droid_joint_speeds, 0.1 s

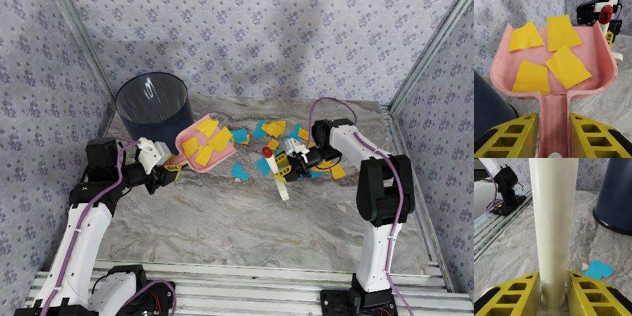R joints 12 122 93 -75 -71 -102, 333 -74 149, -27 91 -33, 96 27 -4, 23. L joints 5 58 49 -29 51 37, 284 205 247, 57 -72 -39, -80 -59 -8, 25. Camera -105 16 884, 55 3 -84, 5 -100 -1

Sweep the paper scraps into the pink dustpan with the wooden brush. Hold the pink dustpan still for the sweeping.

[-0.01, 0.02, 0.02, -0.03, 0.00, -0.03, 1.00, 0.29, 0.22, 0.64, -0.54, -0.01, 0.07, 1.00]
